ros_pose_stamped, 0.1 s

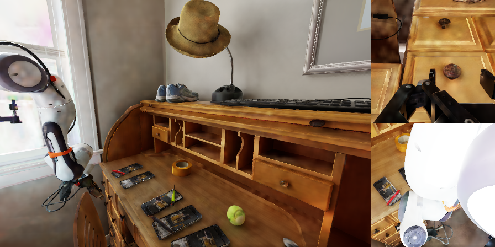R 538 184 96, 49 -12 -86, 22 98 -1, 59. Camera 232 -642 638, 78 60 -19, 61 -79 0
pose: {position: {x: 0.5381, y: 0.1841, z: 0.0960}, orientation: {x: 0.104, y: 0.960, z: -0.033, w: 0.259}}
gripper: {position: 0.0586}

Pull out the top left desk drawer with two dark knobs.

pose: {position: {x: 0.5418, y: 0.1854, z: 0.0958}, orientation: {x: 0.103, y: 0.958, z: -0.030, w: 0.265}}
gripper: {position: 0.0580}
